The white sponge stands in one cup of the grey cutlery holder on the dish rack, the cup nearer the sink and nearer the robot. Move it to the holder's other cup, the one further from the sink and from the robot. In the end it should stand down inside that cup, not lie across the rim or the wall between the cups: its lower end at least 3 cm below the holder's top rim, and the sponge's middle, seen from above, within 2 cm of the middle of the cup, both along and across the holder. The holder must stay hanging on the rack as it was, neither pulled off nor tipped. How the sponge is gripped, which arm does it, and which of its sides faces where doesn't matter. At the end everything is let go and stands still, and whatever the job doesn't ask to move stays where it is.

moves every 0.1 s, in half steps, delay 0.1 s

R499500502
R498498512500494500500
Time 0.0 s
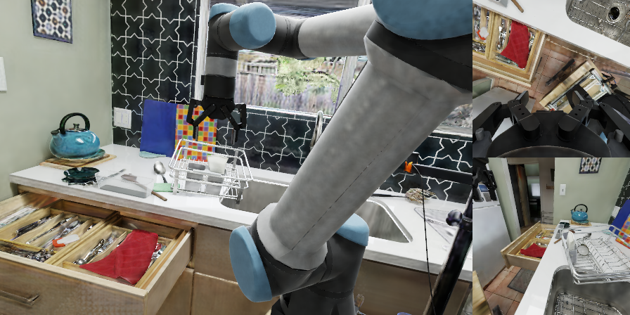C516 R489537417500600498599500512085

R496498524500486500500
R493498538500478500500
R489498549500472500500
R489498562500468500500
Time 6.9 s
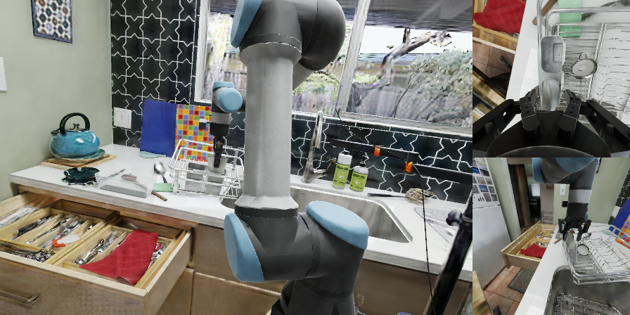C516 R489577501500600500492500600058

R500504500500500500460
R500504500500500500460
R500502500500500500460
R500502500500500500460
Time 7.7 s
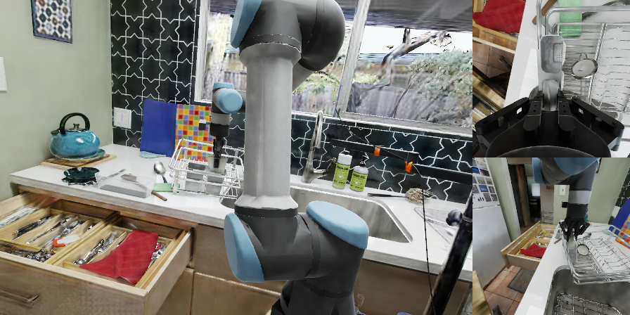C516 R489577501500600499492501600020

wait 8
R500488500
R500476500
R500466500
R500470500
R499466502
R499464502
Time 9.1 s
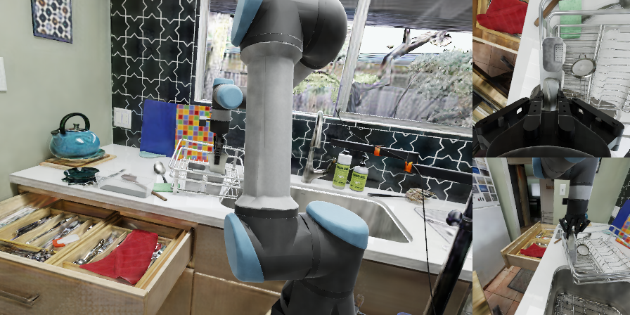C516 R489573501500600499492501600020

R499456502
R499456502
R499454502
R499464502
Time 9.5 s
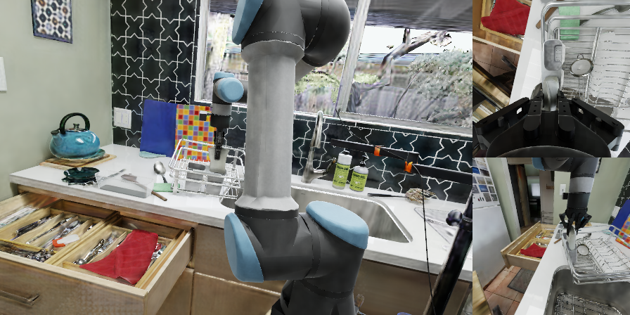C516 R489567501500600499492501600020

R499464502
R497462501
R495456502
R494456500
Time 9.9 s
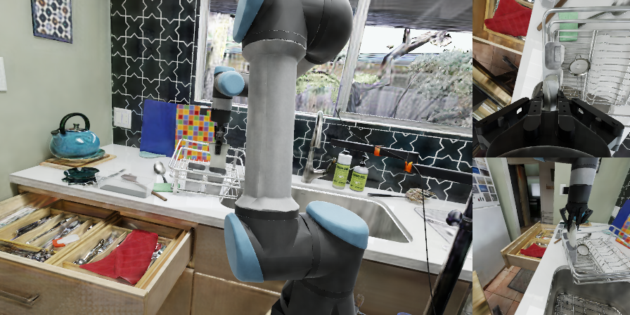C516 R489562501500600499492501600020

R496466501
R497476501
R499486502
R499488502
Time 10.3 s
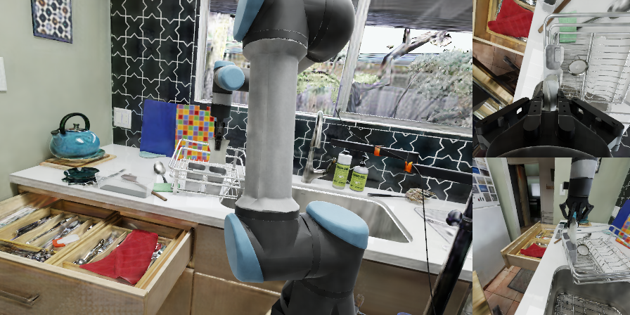C516 R489559501500600499492501600020

R499490502
R499490502
R499492502
R500496500
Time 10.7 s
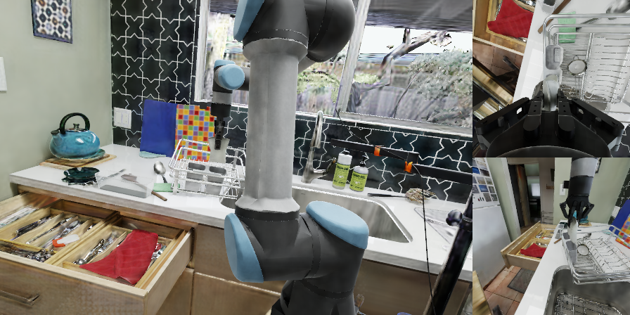C516 R489558501500600499492501600020

hold
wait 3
R487498500
R475498498
R469498498
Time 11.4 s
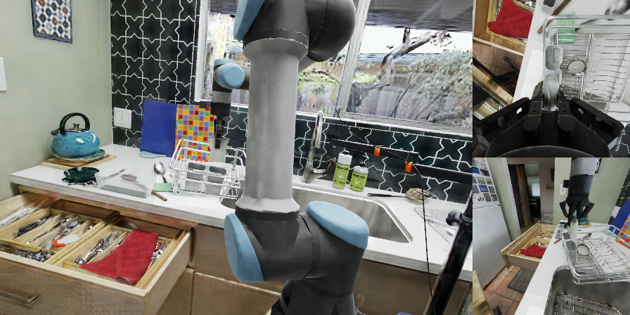C516 R487557501500600500492500600020

R471500498
R469502498
R466502499
R475504498
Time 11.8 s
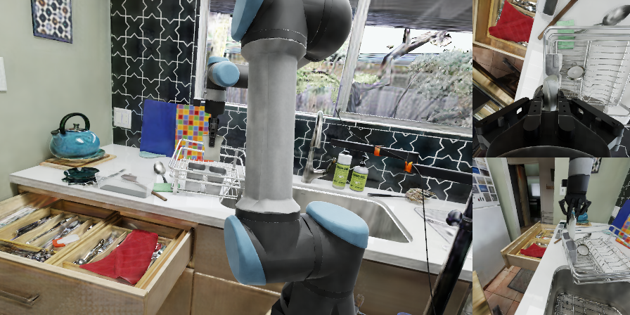C516 R481557500500600500492500600020

R475506500
R473508499
R465508498
R475506500
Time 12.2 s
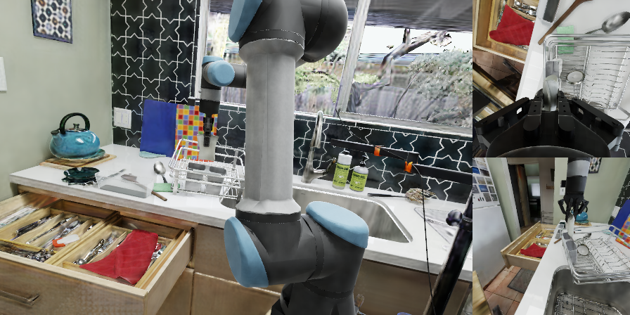C516 R477557500500600500492500600020

R473508497
R473510499
R473512499
R478514501
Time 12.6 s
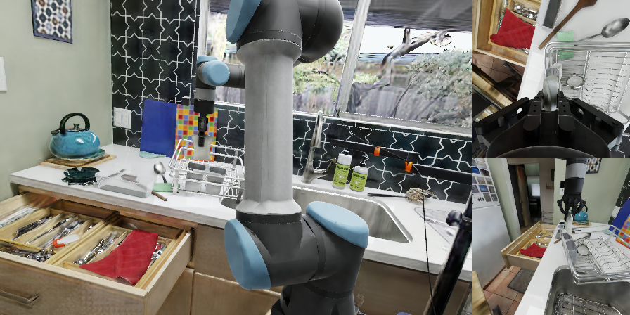C516 R472557499500600500492500600020

R481518500
R483524500
R487528500
R494532500
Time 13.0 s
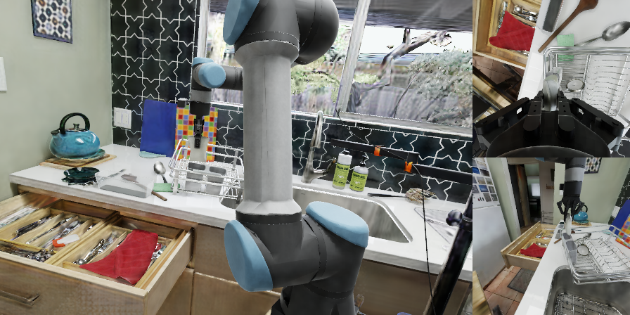C516 R469560499500600500492500600020

R498534499
R500534500
R500530500
R500528500
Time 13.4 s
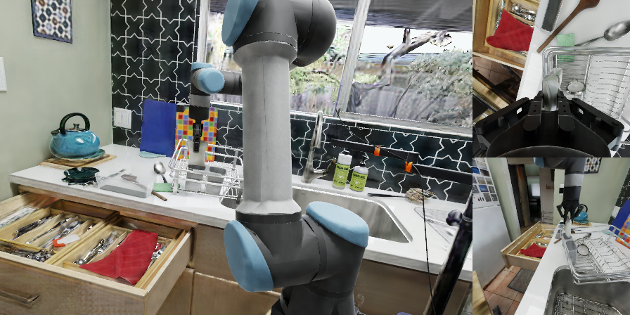C516 R469564499500600500492500600020

R500528500
R500528500
R500526500
R501524498
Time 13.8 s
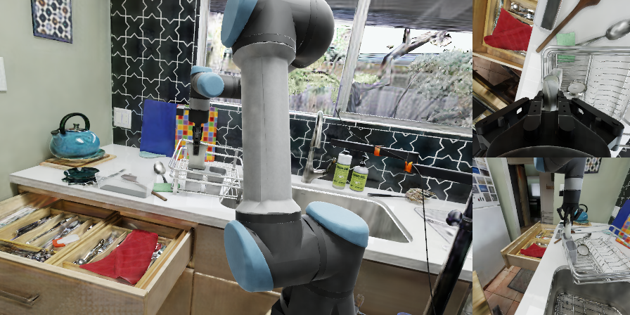C516 R469567500500600500492500600020

R501524498
R501522498
R501520498
R501520498
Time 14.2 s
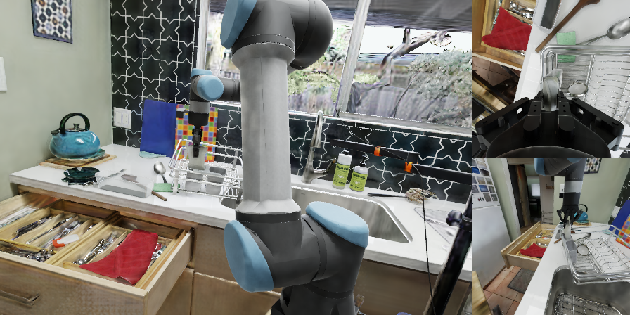C516 R469569500500600500492500600020

R501520498
R501520498
R501518498
R501516498
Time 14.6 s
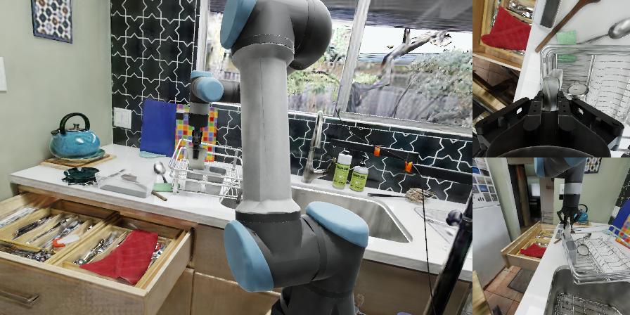C516 R469570500500600500492500600020

R501516498
R501516498
R501518498
R501516498
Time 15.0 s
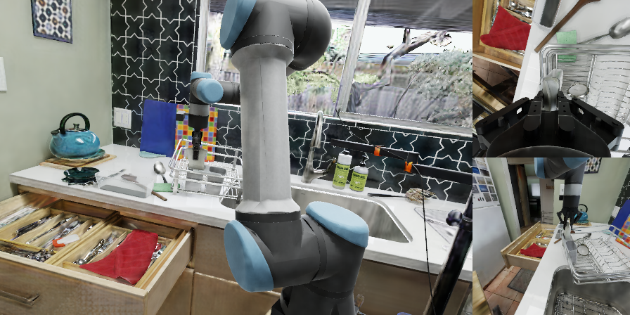C516 R469571500500600500492500600020

R501518498
R501514498
R501516498
R501514498
